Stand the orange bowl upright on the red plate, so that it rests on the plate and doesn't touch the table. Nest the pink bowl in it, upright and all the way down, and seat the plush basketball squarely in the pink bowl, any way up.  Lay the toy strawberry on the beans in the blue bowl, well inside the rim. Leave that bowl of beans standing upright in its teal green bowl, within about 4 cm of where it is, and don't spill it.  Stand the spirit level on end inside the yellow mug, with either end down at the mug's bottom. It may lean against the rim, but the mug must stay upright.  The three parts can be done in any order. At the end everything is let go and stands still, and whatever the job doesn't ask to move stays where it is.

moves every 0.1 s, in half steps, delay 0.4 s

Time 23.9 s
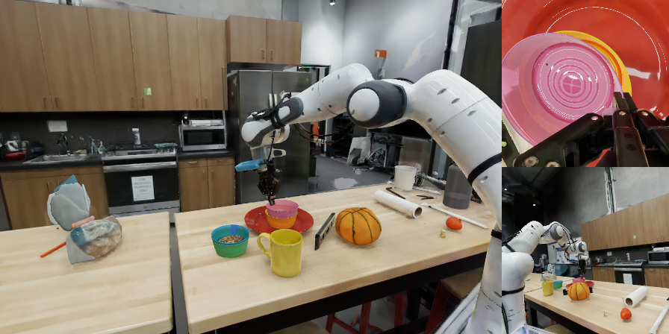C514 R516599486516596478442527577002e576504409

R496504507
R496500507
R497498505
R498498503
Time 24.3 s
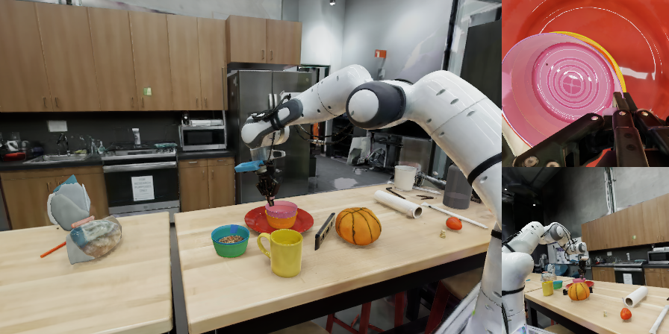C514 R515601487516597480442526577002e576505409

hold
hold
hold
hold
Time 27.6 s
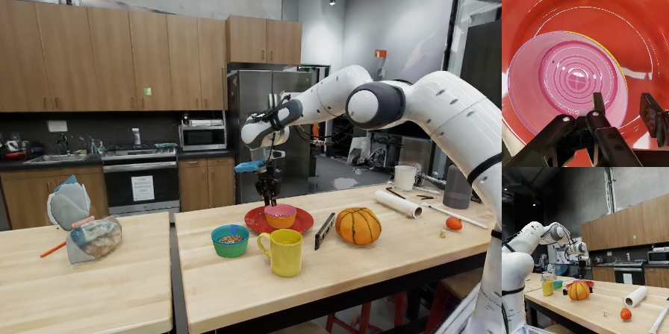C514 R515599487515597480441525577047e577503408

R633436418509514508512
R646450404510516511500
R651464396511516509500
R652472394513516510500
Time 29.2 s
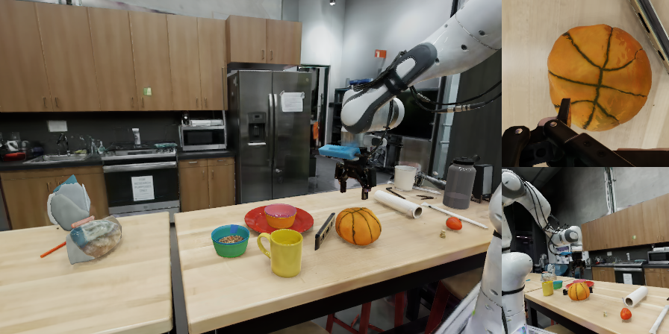C514 R583583450501600496458504591088e626465356

R500484526506506499500
R500484526506506499500
R500486523504506498500
R500488519
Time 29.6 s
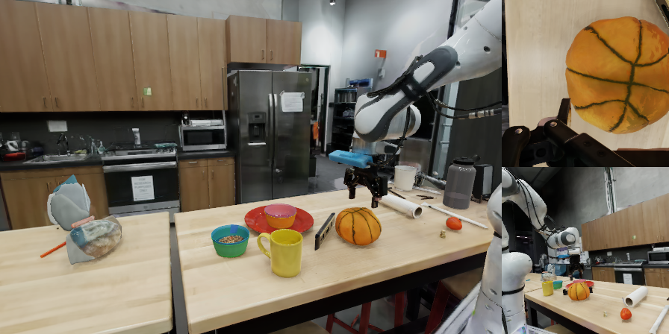C514 R586585447499600498459502591088e629465352

R499492513
R498496508
hold
R498504499
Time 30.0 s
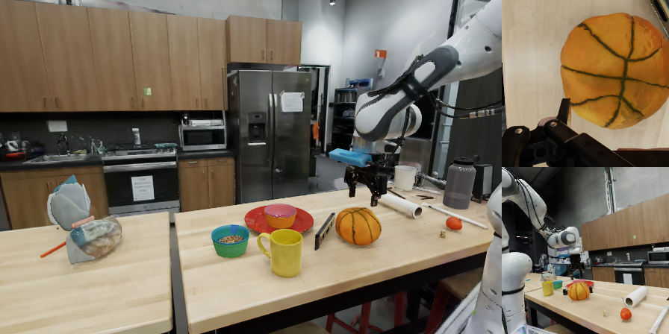C514 R586584449499600500461499592088e629465351

R501506498
R501504498
hold
hold
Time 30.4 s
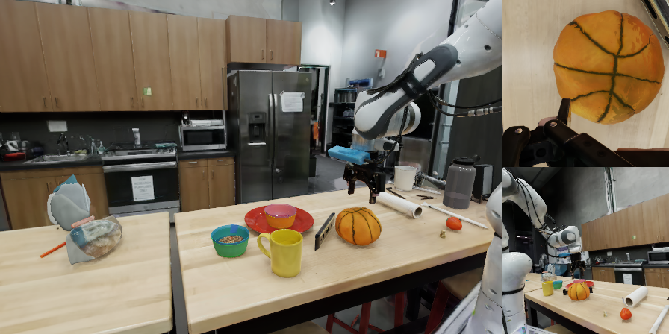C514 R585583450499600501462498592088e629465351

hold
hold
hold
hold
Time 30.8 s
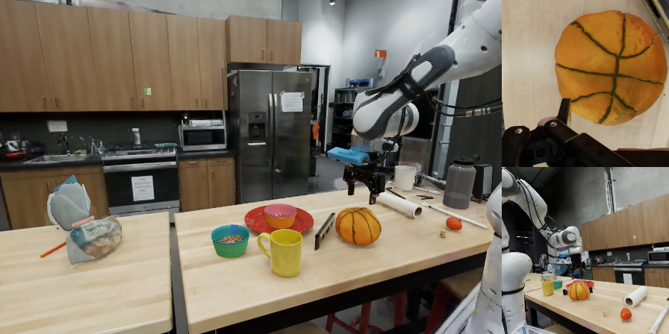C514 R586583450500600500462500592088e628465352

R494530494
R489554491
R487562490
R488570493
R490566494
R490558496
R490550496
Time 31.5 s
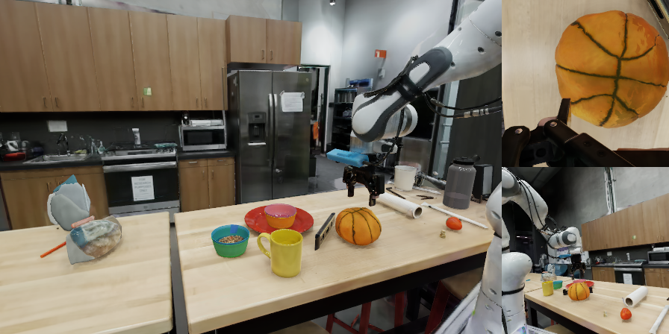C514 R585587449501600499461501592088e627465355

R490542496504500505500
R491534495504502505500
R493532493503502507500
R492532490501502506500
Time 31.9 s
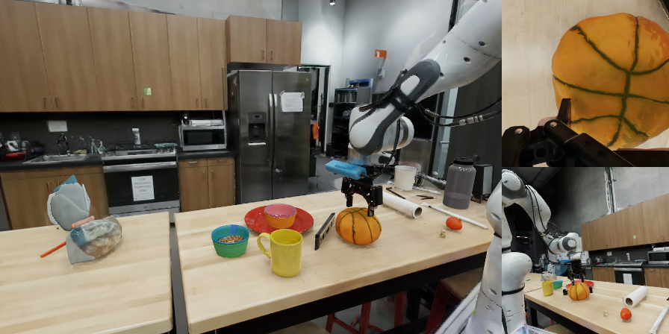C514 R585595449502600499461502592088e624465359

R492532490
R494532491
R494528491501502506500
R494524491501502506500
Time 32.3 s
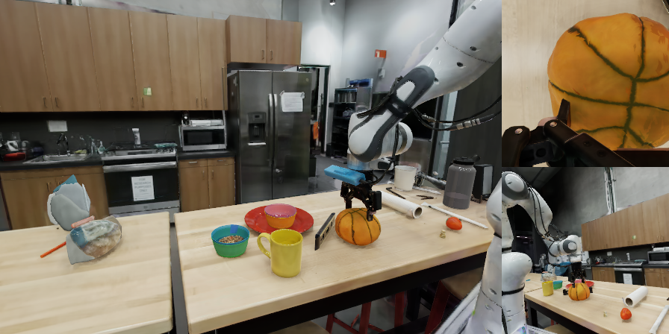C514 R585598450502600500461501592088e622465362

R492520490501502506500
R492516490501502506500
R492514490503502507500
R492514490503502507500
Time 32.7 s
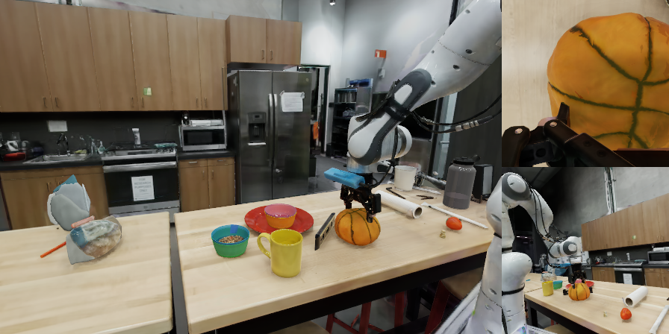C514 R585600450503600500461501592088e621465363

R495514490
R496510491
R497506493
R499502494
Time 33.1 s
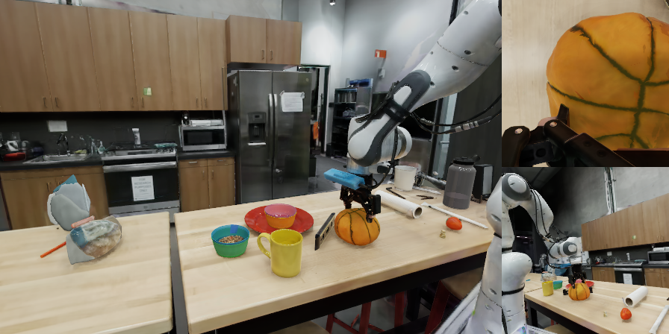C514 R584601450501600500462500592088e621465364

R500500496
hold
hold
hold
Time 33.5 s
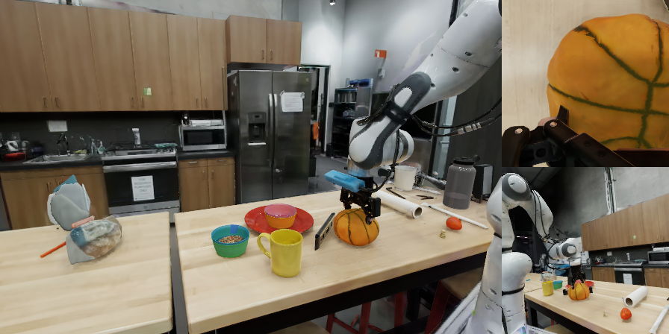C514 R583602449500600501462499593088e621465364

hold
hold
hold
hold
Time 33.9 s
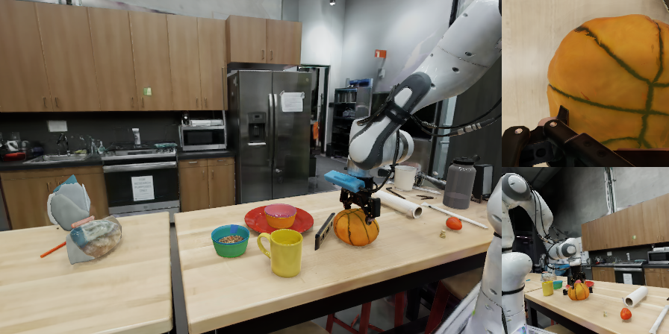C514 R583602449500600501462499593088e621465364

R503500499498500499460
R503500499498500499460
R503500499498500499460
R502502497498500499460
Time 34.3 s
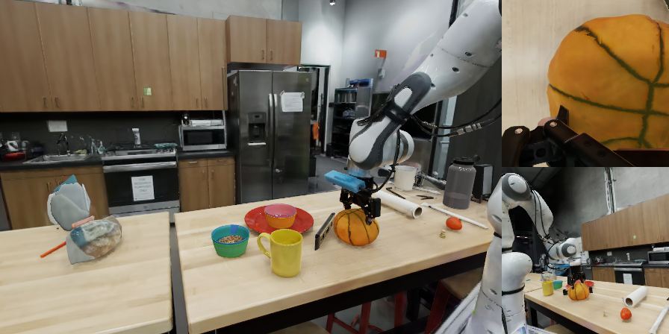C514 R583602449500600501462499592088e621465364

R502502497498500499460
R502502497498500499460
R502502497498500499460
R502502497
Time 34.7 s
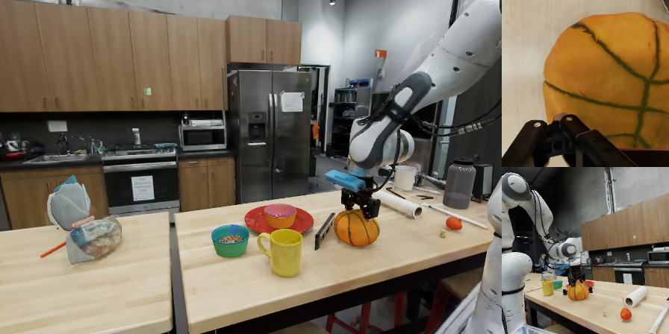C514 R583602449499600501462499592070e621465364

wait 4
R500478500
R500456500
R492414505500490500490
R483378513502480501490
R452356536506474501490
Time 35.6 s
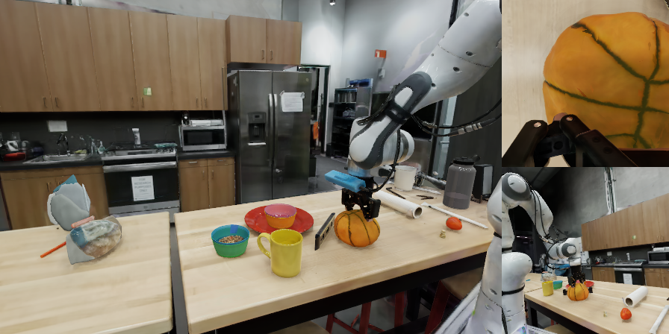C514 R584602449500600501462499592070e622465363

R424348554510470504490
R394366569510470504490
R377388577508470502490
R366412584506470501490
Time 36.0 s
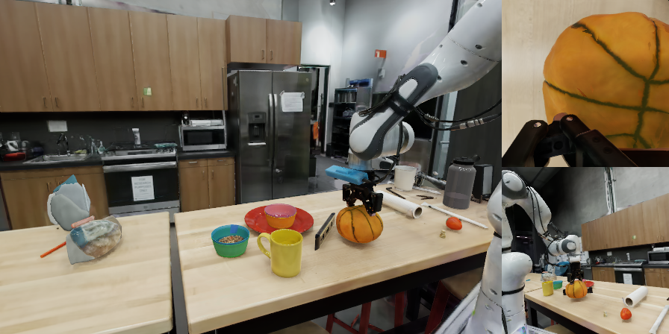C514 R583593447501600496455504589070e624465359

R359432592504470500490
R355444598503470499490
R351452601503470499490
R349456604503470499490
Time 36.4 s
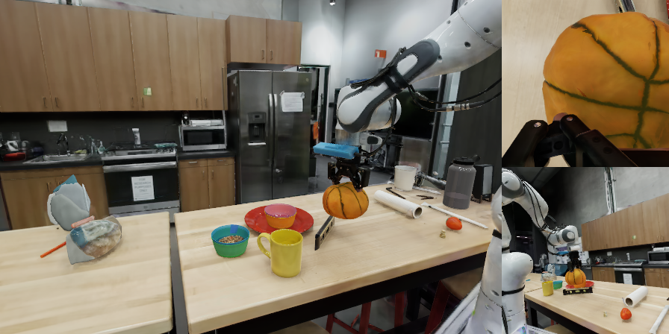C514 R569576453499600499442500581070e623465358

R346458605503470499490
R344474604503470499490
R344488604503470502490
R366528591503470502490
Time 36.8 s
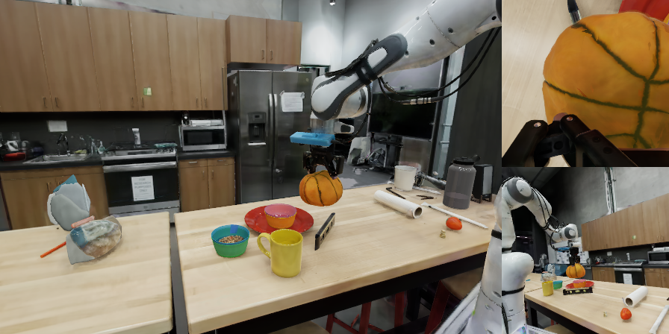C514 R550570462500600499429501571070e614466368

R390562580503472502490
R427572561503478502490
R452566548505482503490
R470546538507490504490
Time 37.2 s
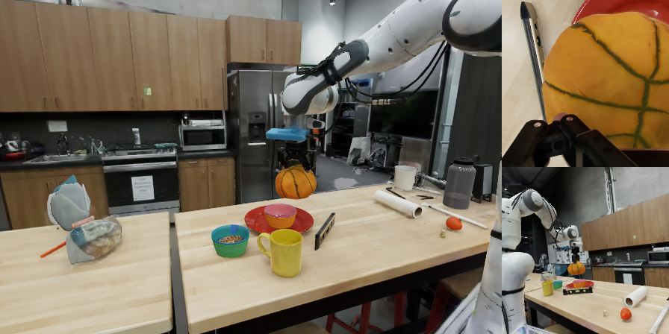C514 R531570472500600499419501559070e601471380

R481528531507494507490
R487516525509498508490
R492516521509500508490
R493508519509502508490
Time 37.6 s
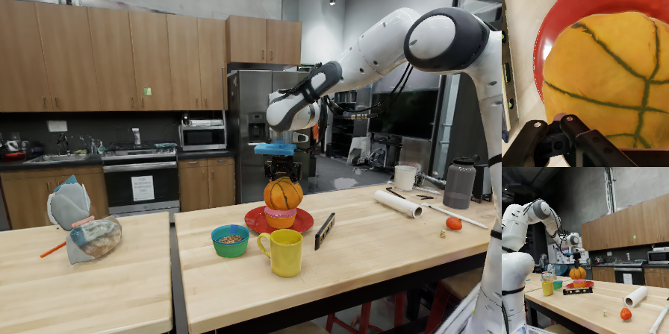C514 R525584475503600496413504550070e593477388

R493500519507502507490
R491496518507502507490
R491496518507500507490
R491496518506500506490
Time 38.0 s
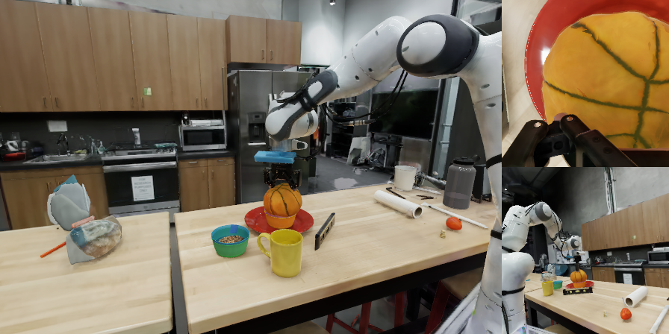C514 R525588476502600497413504549070e592478390

R492494516506500506490
R493494515506502506490
R494496510
R497496505
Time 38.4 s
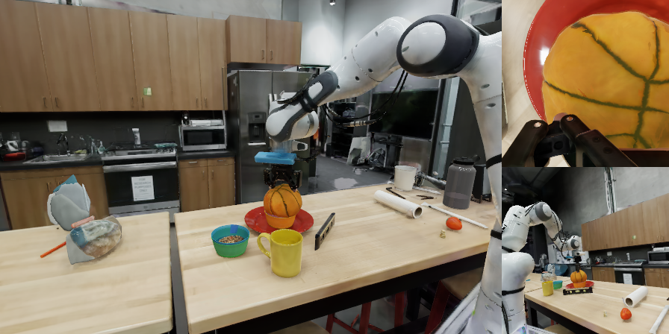C514 R525589476502600498413503549070e592478390

R497496501
R498494499
R498494499
R499494497
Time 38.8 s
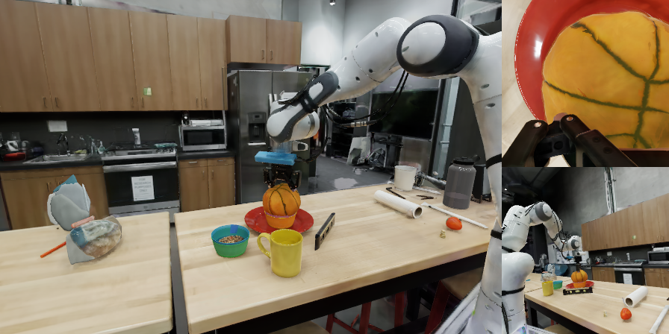C514 R524589478500600500413500549070e592478390

R499494497
R501494498
R501496498
hold
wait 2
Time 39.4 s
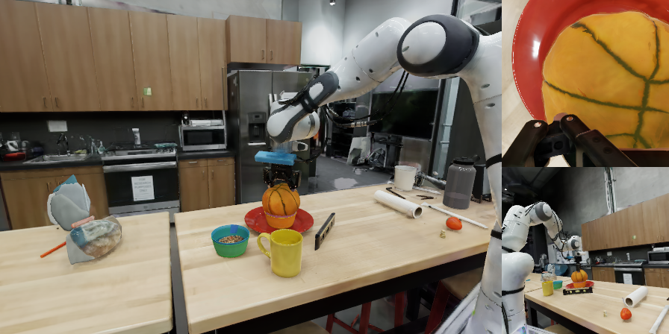C514 R523588478499600500413499549070e592478390

hold
R501500498499500497519
R501500498499500497519
R501500498499500497519
R501500498499500497512
hold
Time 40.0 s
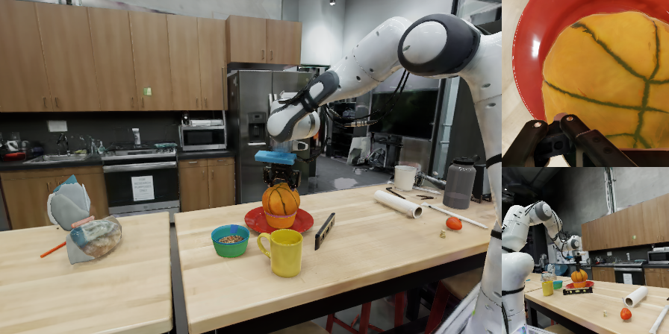C514 R524588478499600500413499549070e592478390

hold
hold
hold
hold
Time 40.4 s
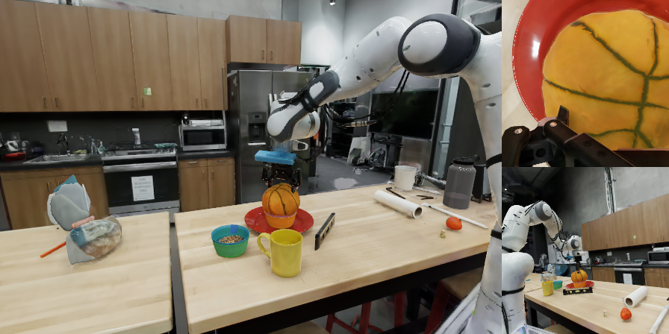C514 R524588478499600500413499549088e592478390

hold
hold
hold
R500498504
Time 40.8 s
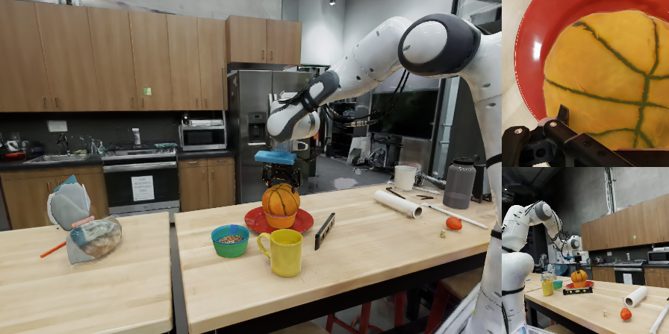C514 R524588478500600500413500549088e592478390

R500498504
R500478504
R500458504
R500416504
R501382503
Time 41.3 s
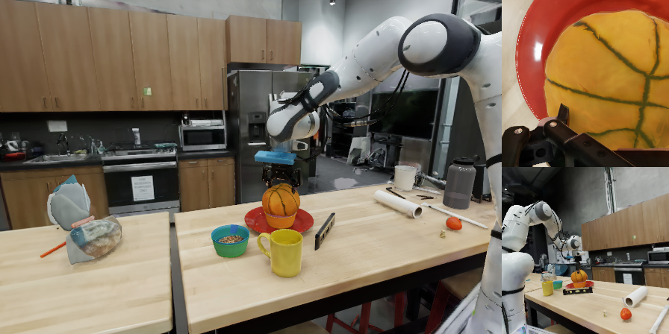C514 R524588478500600500413500549088e592478390

R536374499
R571380495
R617420490501498503500
R648458485
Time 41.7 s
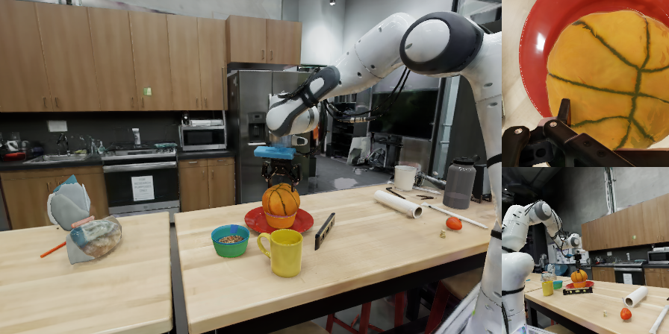C514 R524580478501600499413501549088e594476388

R669494477501494503500
R676512470501494503500
R673520468502492504500
R665522468504492505500
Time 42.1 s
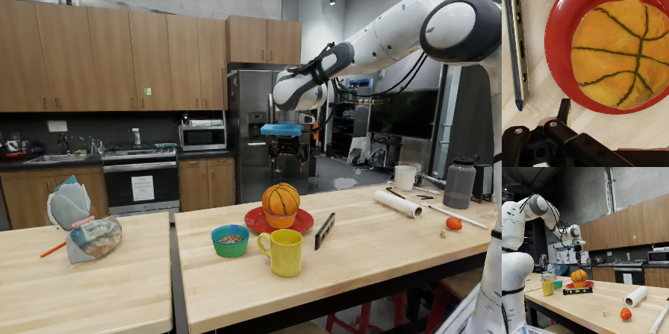C514 R535563479501600500414501551088e601472382

R663526469505492508500
R660526469505492508500
R661528472506492506500
R659528474506490506500
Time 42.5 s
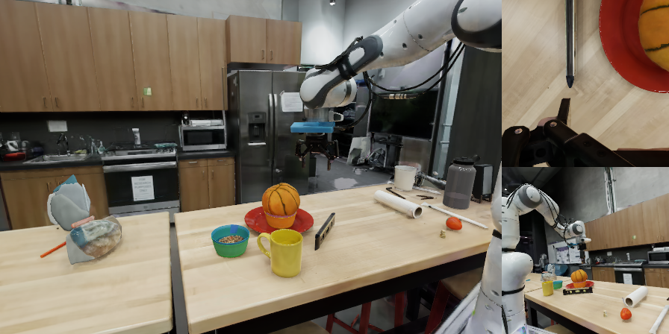C514 R561565476503600498414503550088e612467374

R657530474506490506500
R654530475507492507500
R653530477507492507500
R653530477507492507500
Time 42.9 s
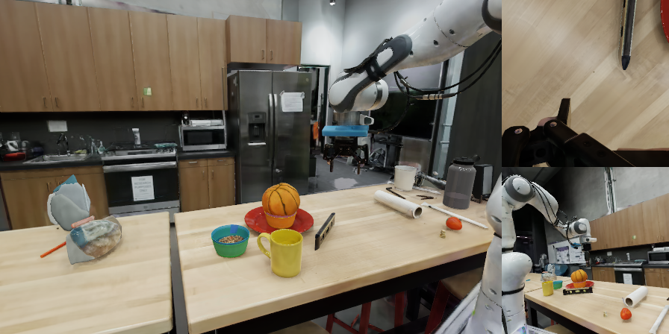C514 R586568473502600497413503550088e620465366

R652530479509492505500
R653530481509492505500
R650532482507492504500
R651534483507492504500
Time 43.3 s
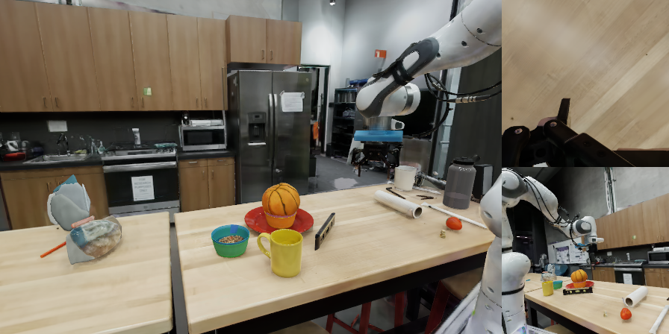C514 R610572470502600497413503549088e626465361

R650536485508492502500
R651540487508490502500
R650548489508490502500
R652556493506492501500
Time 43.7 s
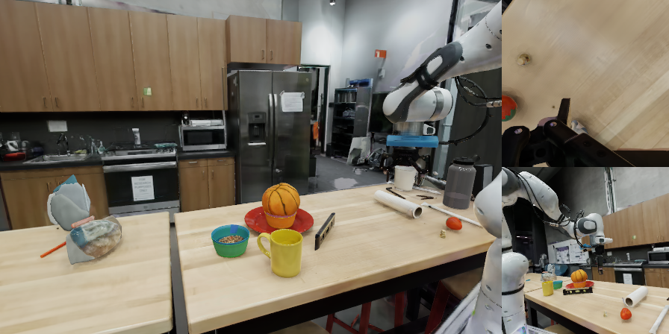C514 R634576467501600497412502548088e630465358

R645570498506492499500
R637582500504494500500
R598588509504494500500
R569590514504494500500
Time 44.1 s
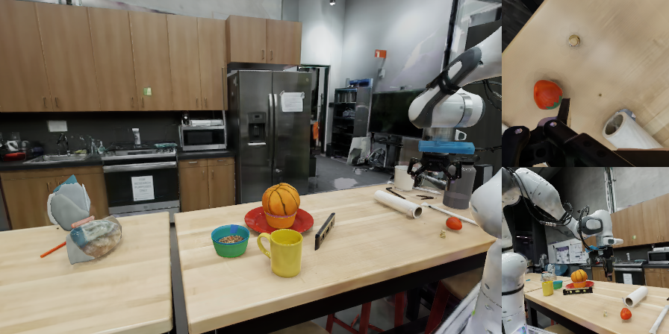C514 R657581463499600498411500546088e632465359

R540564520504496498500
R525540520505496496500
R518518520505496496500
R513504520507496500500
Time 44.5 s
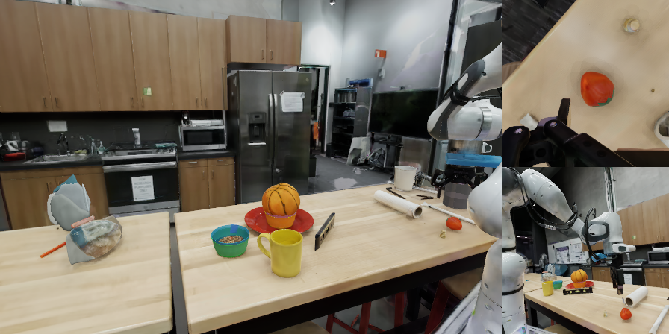C514 R673592460498600498411499545088e632466367

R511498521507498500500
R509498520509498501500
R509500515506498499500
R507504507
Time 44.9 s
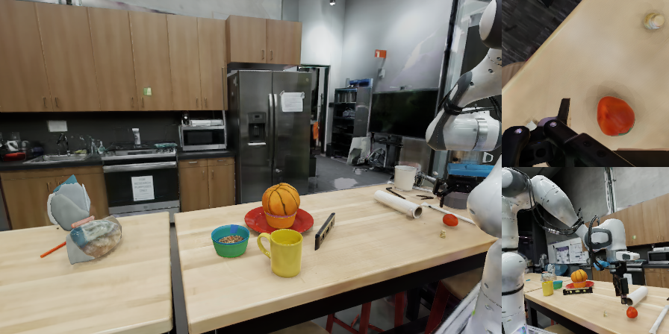C514 R674598461500600497410501545088e630467373

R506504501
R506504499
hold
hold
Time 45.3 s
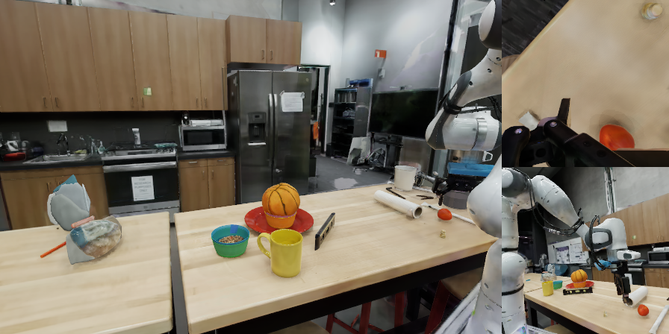C514 R675597463500600500410500544088e630467374

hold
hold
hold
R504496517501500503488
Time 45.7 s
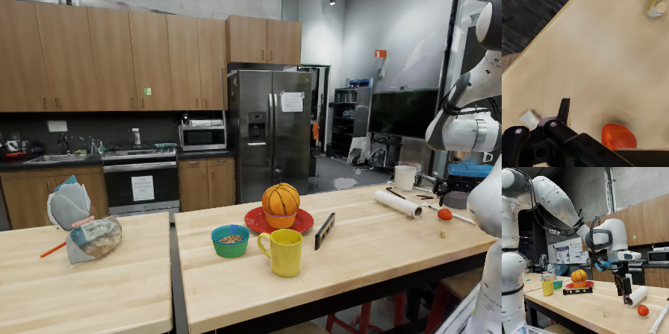C514 R676598463500600500410500544088e630467375

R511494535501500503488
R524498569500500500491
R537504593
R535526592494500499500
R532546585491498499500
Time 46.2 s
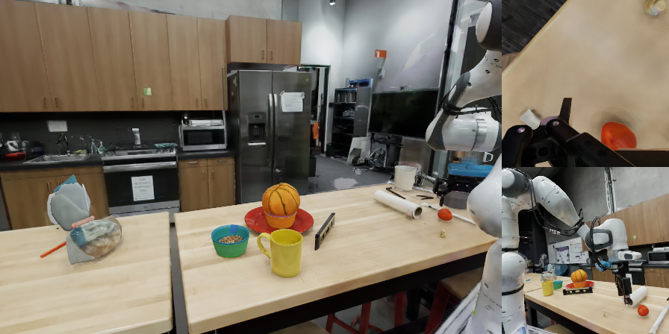C514 R676597465499600502410498544076e629468377

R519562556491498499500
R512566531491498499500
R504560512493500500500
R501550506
